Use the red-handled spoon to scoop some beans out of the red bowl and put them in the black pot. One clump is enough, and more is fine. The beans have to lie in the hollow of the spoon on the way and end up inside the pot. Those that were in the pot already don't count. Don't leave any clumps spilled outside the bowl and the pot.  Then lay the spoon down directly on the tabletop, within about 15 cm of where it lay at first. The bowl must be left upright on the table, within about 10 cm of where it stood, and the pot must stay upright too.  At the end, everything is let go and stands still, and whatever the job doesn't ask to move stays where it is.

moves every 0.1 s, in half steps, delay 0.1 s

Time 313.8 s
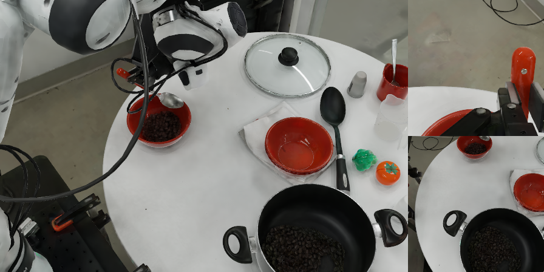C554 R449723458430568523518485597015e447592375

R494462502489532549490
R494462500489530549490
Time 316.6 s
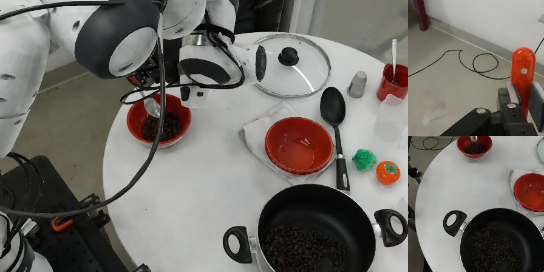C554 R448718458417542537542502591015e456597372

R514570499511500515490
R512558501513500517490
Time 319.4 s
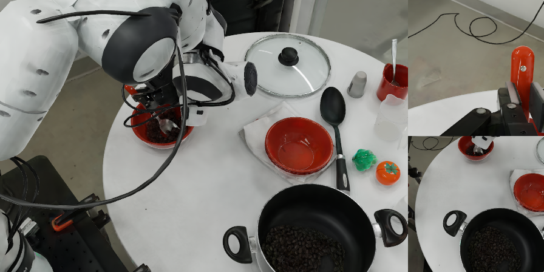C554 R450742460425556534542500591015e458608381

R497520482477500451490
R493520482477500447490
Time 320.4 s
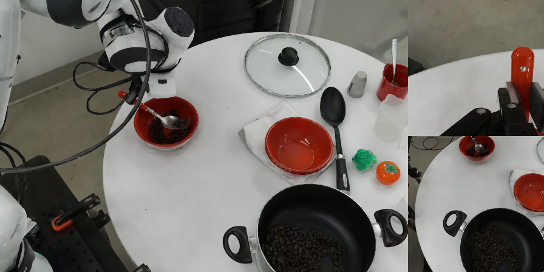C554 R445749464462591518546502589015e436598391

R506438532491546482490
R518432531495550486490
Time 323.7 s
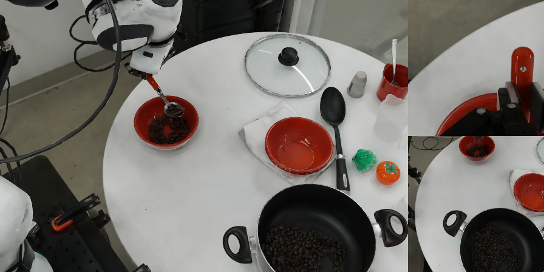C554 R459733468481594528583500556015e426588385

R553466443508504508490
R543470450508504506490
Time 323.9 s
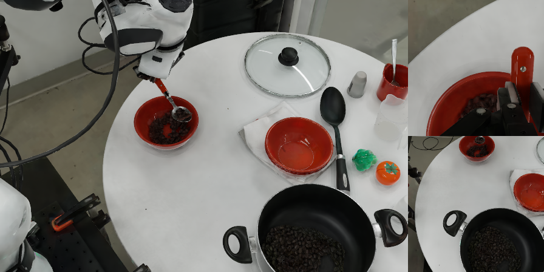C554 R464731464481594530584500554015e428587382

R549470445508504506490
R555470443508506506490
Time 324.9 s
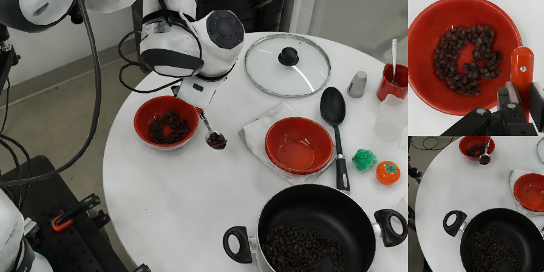C554 R487725444483591537591500542015e434582372

R563486440510506503490
R563486444510506503490
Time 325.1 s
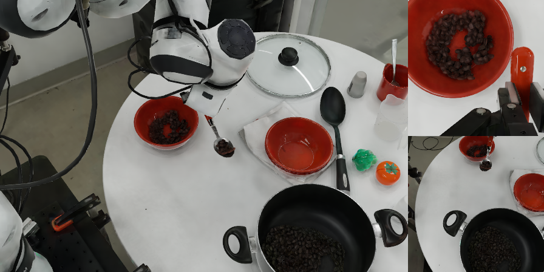C554 R494725438484591539592500539015e436582370

R565486444510506503490
R569486444510506503490
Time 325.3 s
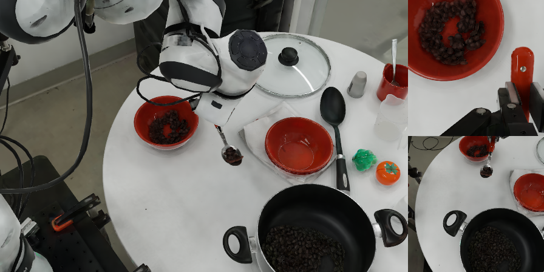C554 R497724434484590540593500537015e437582368

R569484450510506503490
R573486450510506503490
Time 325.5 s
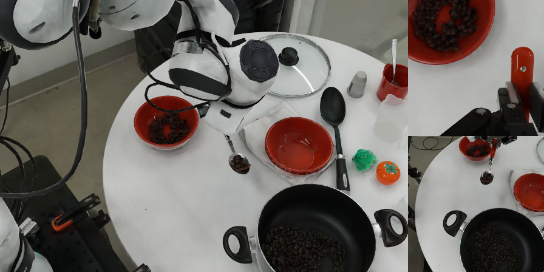C554 R502724429485590541594500535015e439582367

R577486452510506503490
R575490452510506503490
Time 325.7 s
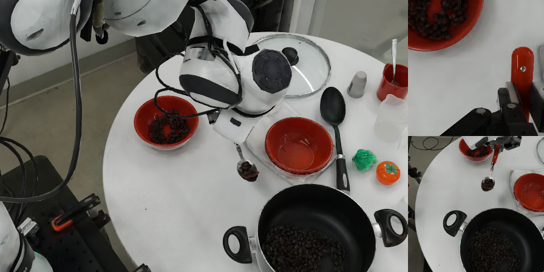C554 R508722423485589543595500531015e440582364

R579494452510506501490
R581500449508506502490
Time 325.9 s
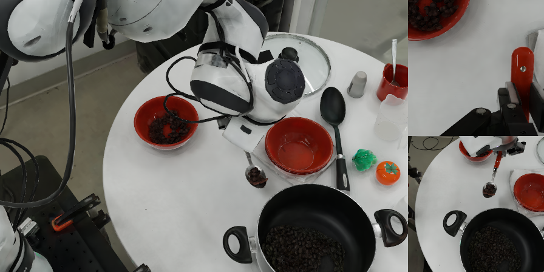C554 R513721419486588545596500528015e442582363

R581504451508506502490
R581508447510506503490
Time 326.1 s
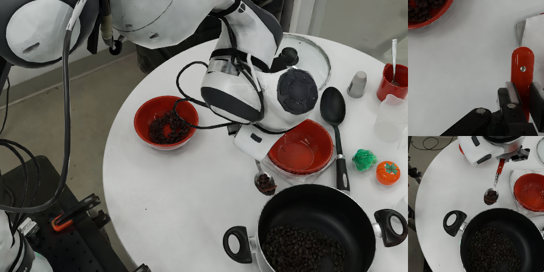C554 R517720416487588546596500526015e443582362

R581510445514506503490
R577512448514504503490
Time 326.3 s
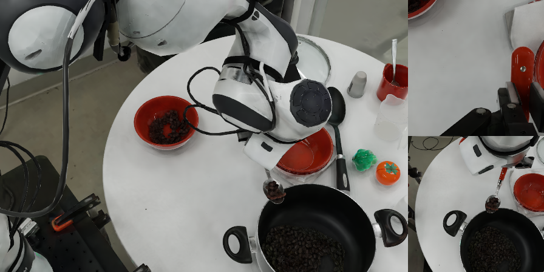C554 R523720410488587549597500523015e446583360

R575516442520502505490
R573520440524500507490
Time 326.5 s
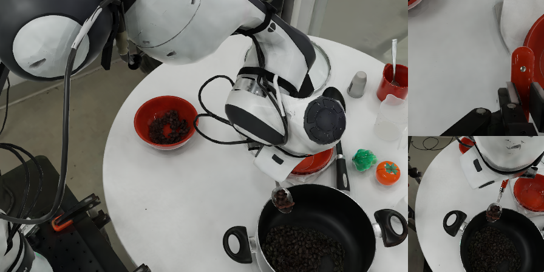C554 R527720406489585551598500521015e448584359

R567522444526498505490
R567526438532498506490
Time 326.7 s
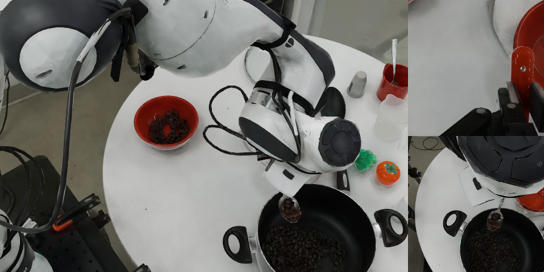C554 R531720402488582556598501520015e452586357

R565528436538496506490
R553526451532496504490
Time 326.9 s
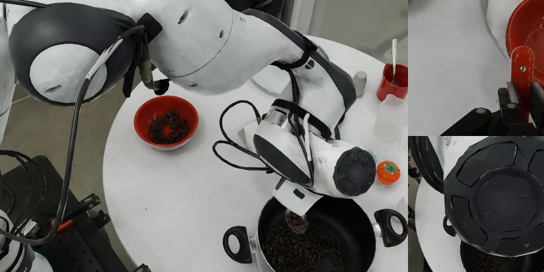C554 R534721397486578561598501520015e456589354

R553528451536496506490
R550528455542496506490
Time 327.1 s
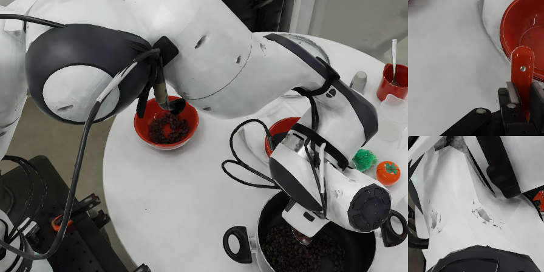C554 R538723390485571569598502520015e461593351

R548526455548496507490
R547526451552498507490
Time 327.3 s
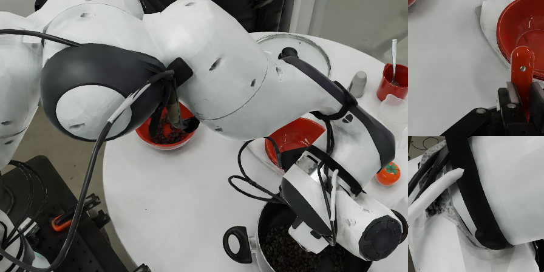C554 R540723387483563576598502521015e466597347

R545520451557498509490
R544512454557498509490
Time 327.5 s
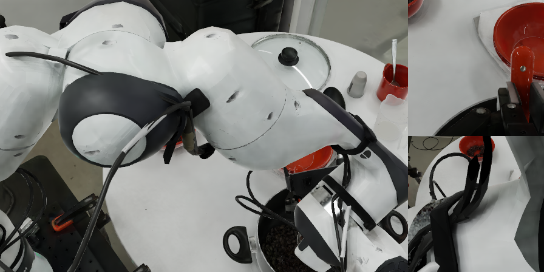C554 R541724384482555581598502521015e470601344

R540504456557498509490
R538498456556498507490
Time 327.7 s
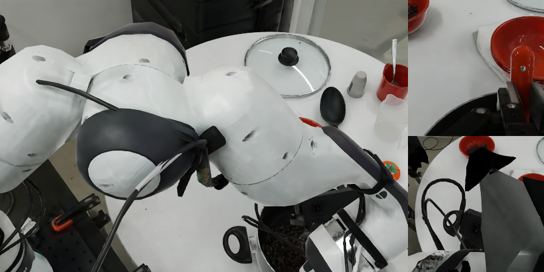C554 R543723379480541589598503521015e475609337

R534494456556498507490
R532490454558500507490
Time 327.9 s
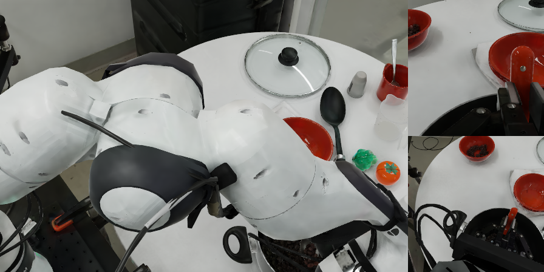C554 R545722376479528594598502521015e478616331

R530490456554500507490
R526492459550500505490
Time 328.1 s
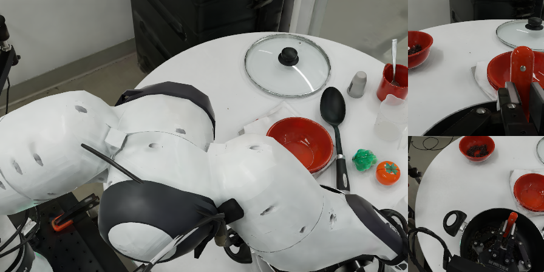C554 R546721373479519596598502521015e480621327

R524494463542500506490
R521498475530498502490
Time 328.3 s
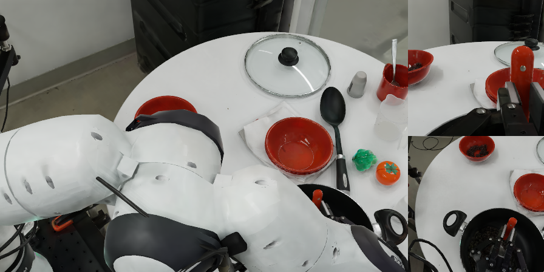C554 R547720370479507597598501521015e482628322

R519498479526498503490
R517494483522498505490
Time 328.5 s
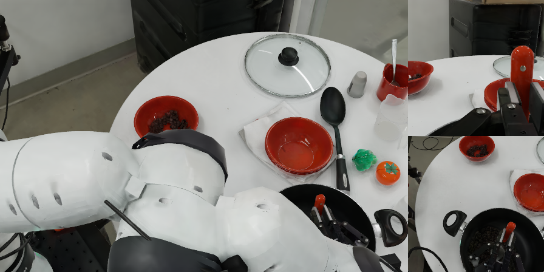C554 R547719368479501598598500521015e482632319

R517492481522500507490
R515492477522500507490
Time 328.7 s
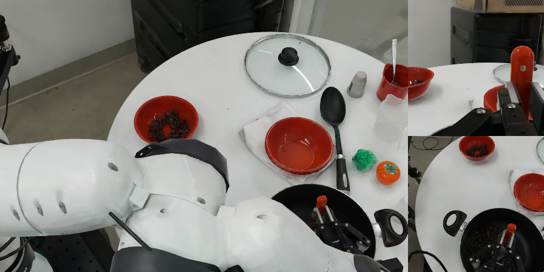C554 R548718368478496597598500522015e483636318

R513496479518502505490
R513498477518502505490
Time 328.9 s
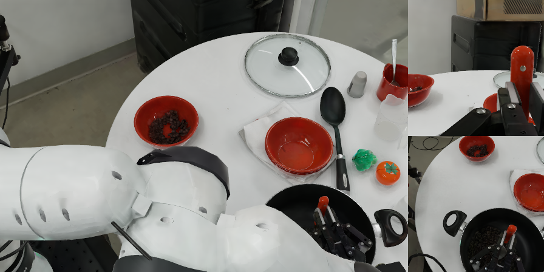C554 R548718366478492597598500522015e483638317

R513498479518502505490
R511498483516500505490
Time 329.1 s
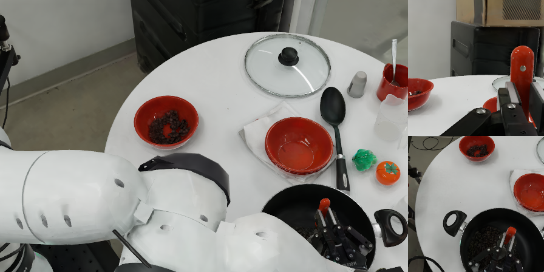C554 R549717366478489597598499522015e483640316

R509500485512500505490
R509502487510500503490
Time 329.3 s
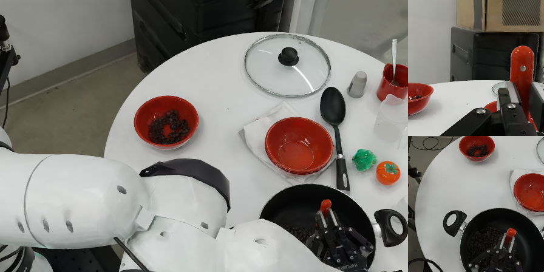C554 R549717365478487597598499522015e483642315

R507502490508502504490
R507502490506502504490
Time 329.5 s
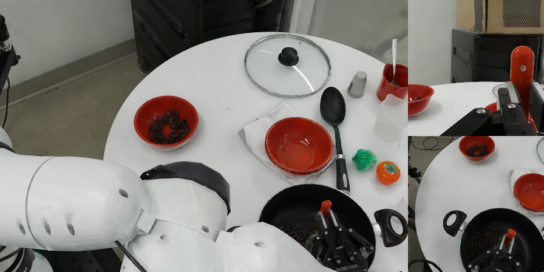C554 R549717365478487597597499522015e483643315

R507500490506502504490
R505502490506502504490
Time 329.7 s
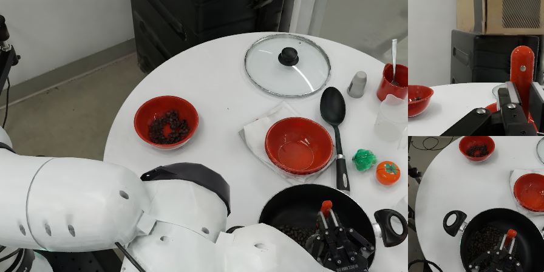C554 R549717365478486597598500522015e483644314

R504502492
R502502496
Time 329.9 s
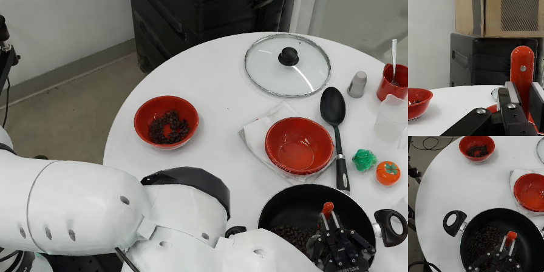C554 R550717364479484596598500522015e482645314

hold
R500500504
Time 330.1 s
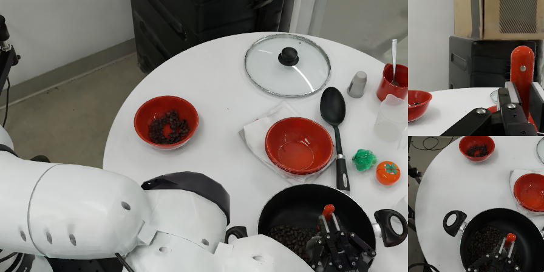C554 R550717363479483596598500521015e482646313

R500498504
R500498504
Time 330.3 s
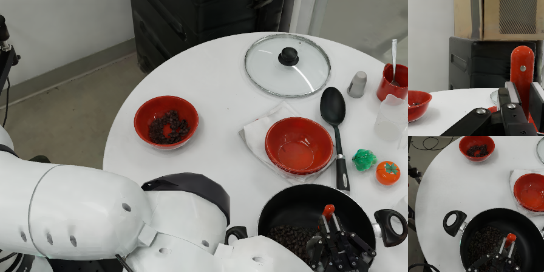C554 R550717363479483596598500521015e482646313

hold
hold
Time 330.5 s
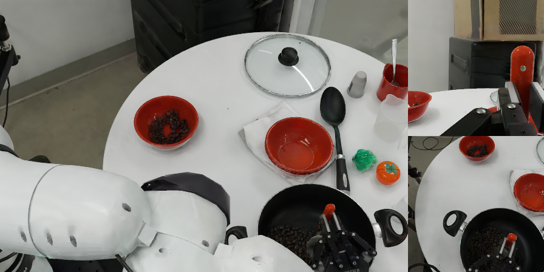C554 R550717364479483596598500521015e482646313

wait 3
R496490502498496496490
R494478504496492492490
R486448505493484482490
R480424505489476475490
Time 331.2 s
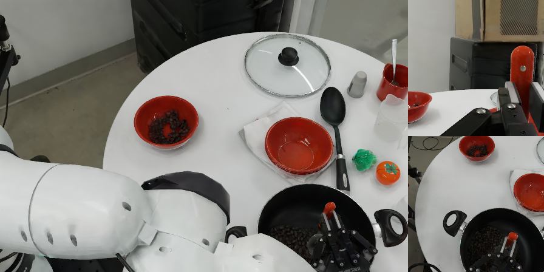C554 R550715364477483596597499523015e482645314

R466414508484468465490
R457414510482464459490
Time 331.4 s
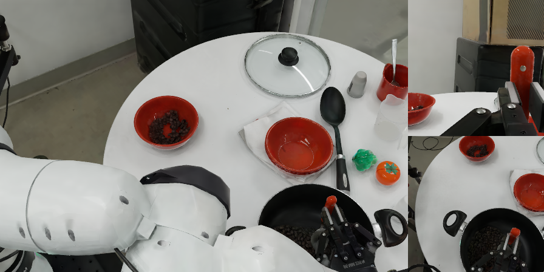C554 R550710365472485595596495527015e482643314

R443432517481462455490
R433450520481462455490
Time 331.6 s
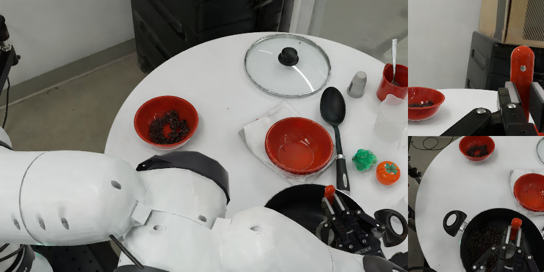C554 R548703366463491593593487535015e482637317

R421476524484462457490
R409492527484464457490
